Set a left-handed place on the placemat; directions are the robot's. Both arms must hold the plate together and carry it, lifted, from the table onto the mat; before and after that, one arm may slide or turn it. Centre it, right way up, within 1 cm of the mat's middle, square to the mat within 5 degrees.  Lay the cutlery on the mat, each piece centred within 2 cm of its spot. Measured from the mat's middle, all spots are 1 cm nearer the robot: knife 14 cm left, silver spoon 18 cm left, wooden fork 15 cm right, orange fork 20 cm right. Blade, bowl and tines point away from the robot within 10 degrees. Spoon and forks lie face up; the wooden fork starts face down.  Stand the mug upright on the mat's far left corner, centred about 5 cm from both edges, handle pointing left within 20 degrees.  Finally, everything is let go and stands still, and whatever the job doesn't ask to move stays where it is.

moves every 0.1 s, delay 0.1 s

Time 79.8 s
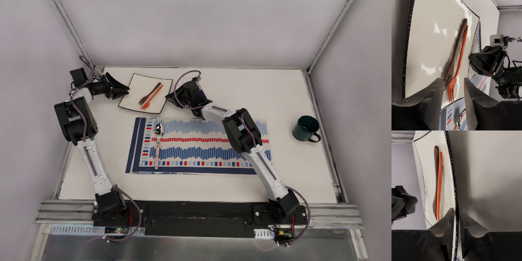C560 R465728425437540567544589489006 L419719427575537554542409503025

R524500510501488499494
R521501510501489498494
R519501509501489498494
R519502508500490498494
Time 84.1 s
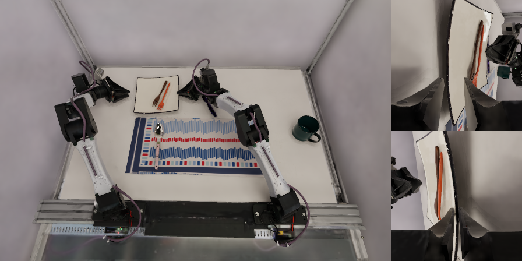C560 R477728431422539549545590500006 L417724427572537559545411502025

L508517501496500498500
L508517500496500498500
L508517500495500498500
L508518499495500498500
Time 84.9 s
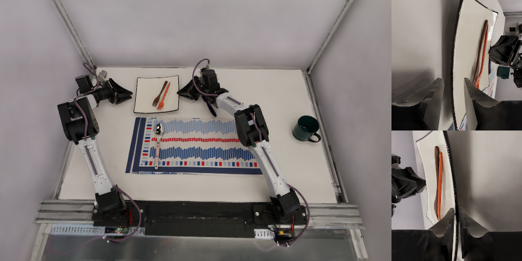C560 R477728431422539549545590500006 L420728427572537558543410504025

L498497501
L499496501
L499496501
L499496500
L499496500
L499496501
L500497500
L500497500
L500497501
L504499501
L507500501
L509502501
L508502501
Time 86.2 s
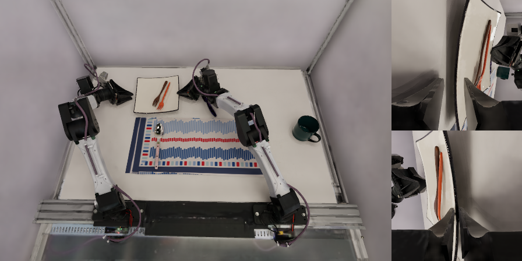C560 R477728431422539549545589500006 L420729427572538558543410506025

L509502501
L509502501
L510503500
L510503500
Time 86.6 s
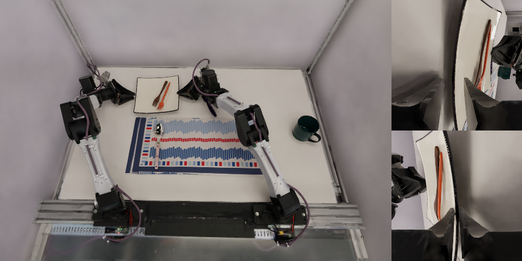C560 R477728431422539549545589500006 L423730428572538557544410505025

L508501500
L506502499
L505502499
L504502498
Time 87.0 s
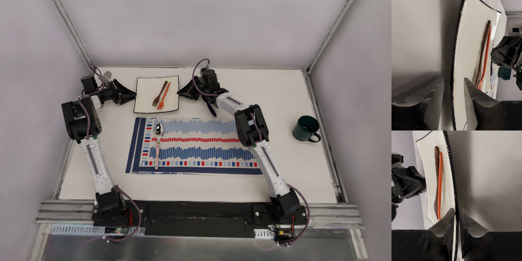C560 R477728431422539549545589500006 L424730428572538558544410504025

L504502498
L503501498
L503502498
L503501498
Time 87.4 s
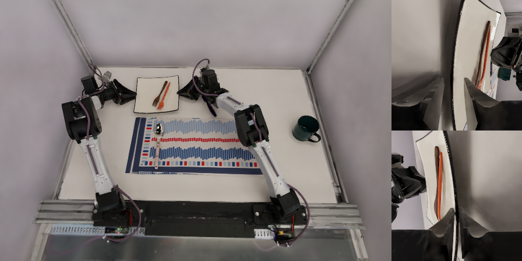C560 R477728431422539549545589500006 L424730428572537558543410504025

L503502498
L502502498
L501501499
hold
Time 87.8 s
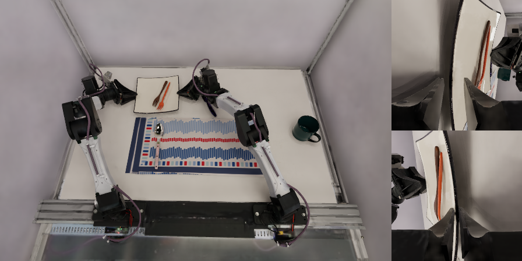C560 R477728431422539549545589500006 L425730428572537558543410504025

hold
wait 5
L500501499499500500475
L500501499499500500475
L499500500501500500485
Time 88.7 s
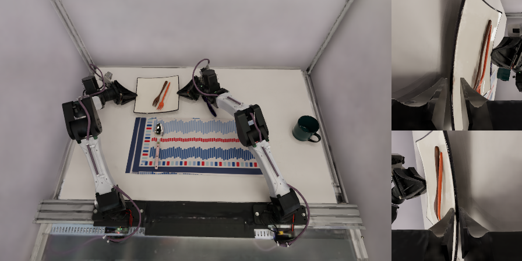C560 R477728431422539550545589500006 L425731427572539558543410506011

R499498500 L500497501502501499495
L500498501502501499495
L500498501502501499495
L500498501
L500498501
L500498501
L500498501
L500498501
L500498501
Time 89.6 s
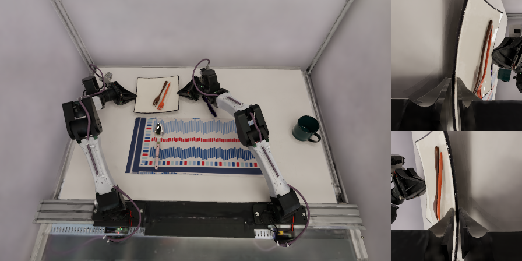C560 R478728431423539550545589500006 L425731427572539558543410506007

L500498501
L500498501
R499498500 L500498500
R499498500 L500498500
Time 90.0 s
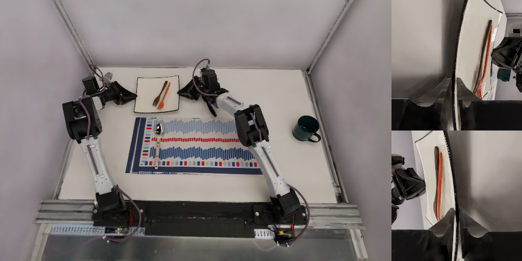C560 R478728431423539550545589500006 L425731428572538558543410506007

L500498500
hold
R499498500 L501498500
R500488498 L501488499
R501477497 L502479498
R505465491 L506466492
R509453485 L510453487
R517450473500501501494 L517451476
R523447467 L523447471502501501495
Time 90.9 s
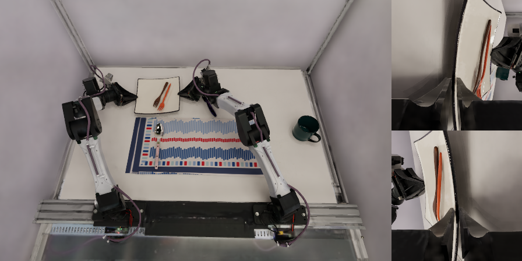C560 R479728428423542549546589497006 L427730425572539557542410508007

R522450472505501503494 L522449476505501502495
R523456474507501504494 L523455478507501502495
R524465473507501504494 L524464478507501503495
R525472471506501504494 L525472475506500502495
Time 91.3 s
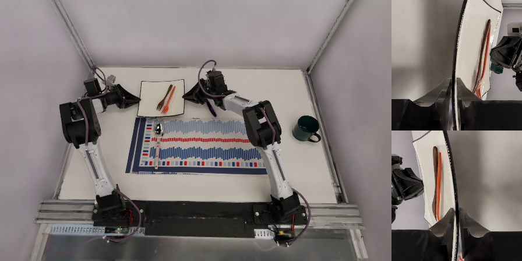C560 R486721418424544548548588494007 L433724415574540555542410509007

R527472470506501504494 L527472474506500502495
R526469470508501504494 L527470475508500502495
R524467472509501504494 L525468478509500502495
R525466472510501504494 L526468478509501502495
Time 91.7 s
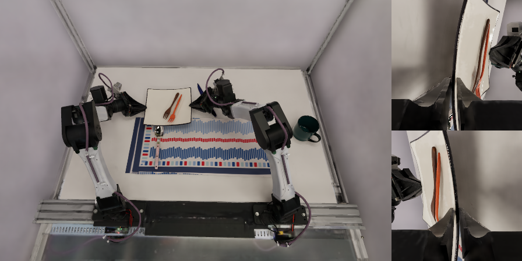C560 R494723407425546548548587491007 L442724404574541553542410511006

R525468471510501505494 L526470477509500502495
R524471471509501505494 L525473477509500502495
R525472470509500504494 L526475475508500501495
R526473470509500504493 L527476476508500501495
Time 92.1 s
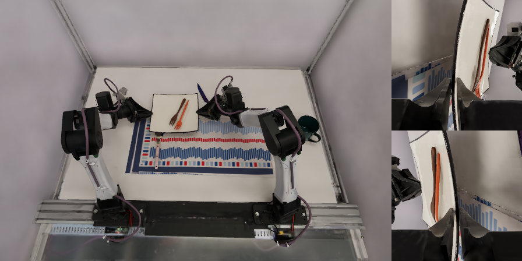C560 R502721397426545550548587491007 L450722395575541552543410510006

R525474471509500504494 L526476478508500501495
R526474470509500504494 L527477476508500501495
R526475469509500504493 L526478476508500501495
R524476471509500503494 L524479477508500501495
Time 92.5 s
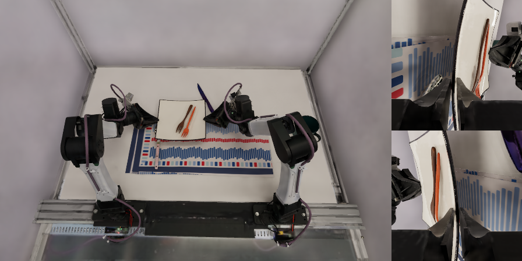C560 R511720387426545550547588491007 L458721385575541551543410509006

R525477469509500503494 L526481476508500501495
R526478469509501503493 L526481475508500501495
R524480470509500503494 L525483476508499501495
R525484469508500503494 L526487476508499501495
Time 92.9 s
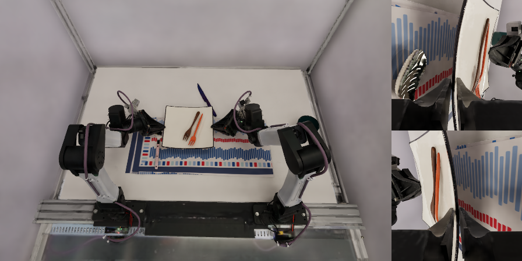C560 R519719376427545551547588490007 L466720375576542550544410508006

R523486473509500503493 L524490478508499500495
R519488477509500503493 L520492483508499500495
R514493483509500503493 L515496488508499500495
R510494490509500503493 L511498495509499500495
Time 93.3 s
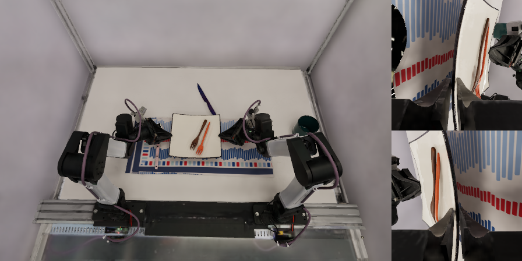C560 R526721367427545552547588489007 L473721366576542549544411508006

R508495493510500503493 L510499498509498500495
R506493495509500503493 L508498501508498500495
R505495497508500503493 L506500502507498500495
R503496499507499503493 L504501503507498500495
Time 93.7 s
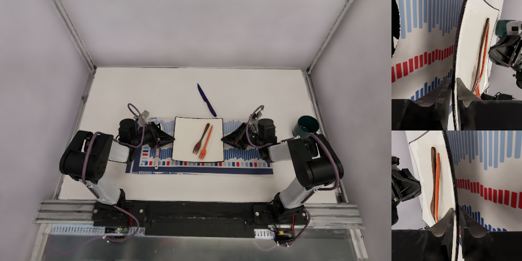C560 R529723364427543553546588491007 L476723363576541550544411506006

R502498499507499503493 L503503504506498500495
R502499498506499503493 L503504503505498500495
R502498498506500503493 L503503503505498500495
R501497498506500503493 L503502503506498500495
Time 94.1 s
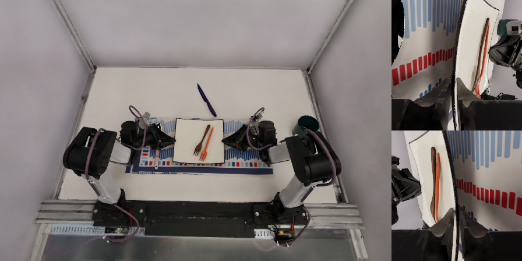C560 R529726363427543554546588492007 L477726363576541550544410505006

R501496499506500503493 L502501503506498500495
R501494500506499503493 L502498504505498500495
R500491500506499503493 L501496505505498500495
R500489500506500503493 L501494505505498500495
